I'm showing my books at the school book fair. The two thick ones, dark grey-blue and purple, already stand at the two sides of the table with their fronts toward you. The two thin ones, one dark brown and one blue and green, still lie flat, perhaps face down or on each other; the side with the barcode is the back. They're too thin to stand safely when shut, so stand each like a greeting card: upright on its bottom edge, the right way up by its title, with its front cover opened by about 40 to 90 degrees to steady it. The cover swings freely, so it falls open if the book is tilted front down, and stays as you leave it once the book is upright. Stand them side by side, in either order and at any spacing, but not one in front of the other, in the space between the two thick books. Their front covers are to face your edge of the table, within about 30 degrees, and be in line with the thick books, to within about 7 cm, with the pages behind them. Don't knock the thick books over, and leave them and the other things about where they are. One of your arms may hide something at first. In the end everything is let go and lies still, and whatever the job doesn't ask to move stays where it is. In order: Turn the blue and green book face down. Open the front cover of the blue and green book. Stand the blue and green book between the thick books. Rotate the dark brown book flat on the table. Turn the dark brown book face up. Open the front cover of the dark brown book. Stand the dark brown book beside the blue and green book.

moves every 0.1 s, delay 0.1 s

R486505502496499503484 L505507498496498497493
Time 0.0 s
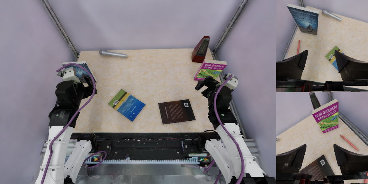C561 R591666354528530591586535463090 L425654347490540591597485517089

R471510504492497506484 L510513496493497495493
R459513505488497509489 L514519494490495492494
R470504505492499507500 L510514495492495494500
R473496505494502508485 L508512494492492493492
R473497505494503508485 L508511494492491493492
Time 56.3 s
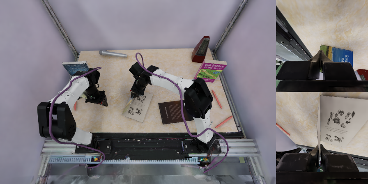C561 R484692350463592510586538466002 L444692334501600491515509598000

R499498501 L496495494
R499498501 L497496495
R499498501 L497497496
R499498501 L498499498
R499499501
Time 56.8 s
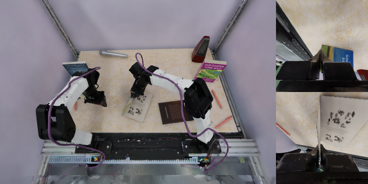C561 R484692350463592510586538466002 L443690333500600491515509598000

R499499501
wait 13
R494487505506496503498
R488475508511492506498
R482466516517488509498
R478458523520486512498
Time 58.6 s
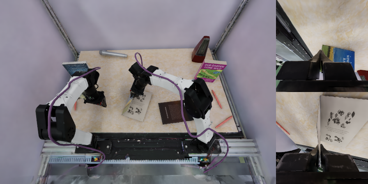C561 R482691351461591514587542473002 L443690332500600490515510598000

R475455529521485514498
R475456533522484515498
R476460535522484515498
R478466537521483514498
R479472539520483514498
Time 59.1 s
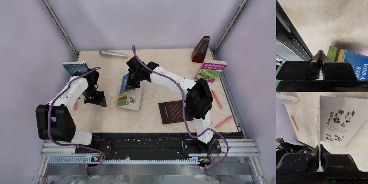C561 R473678361445579527583556502002 L443690332500600490515510598000

R479477542520483514498
R480487544519482513498
R480493542519482513498
R481494541519481513498
R482492541520480514498
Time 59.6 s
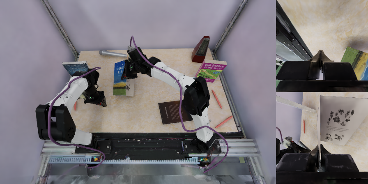C561 R468672375431565533573563528002 L443690332500600490515509598000

R482490542521480515498
R483490543522480516498
R486494541522480516498
R488496539522479515498
R490498538522479515498
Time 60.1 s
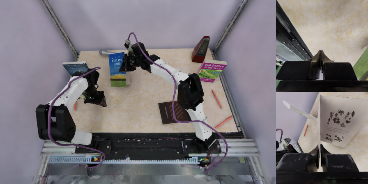C561 R463671390418547532557562554002 L443691333500600490515510598000

R492499535522479515498
R495497524518483513498
R497499519516484512498
R499498515515485511498
R499498516515485511498
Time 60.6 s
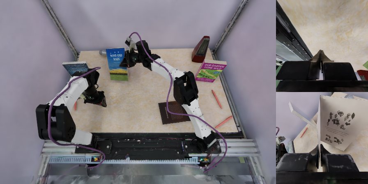C561 R462673401409532527542556572002 L443691333500600490515510598000

R499500513513487509498
R501502509511488508498
R503502507510488508498
R505502507510489508498
R505503507510489508498
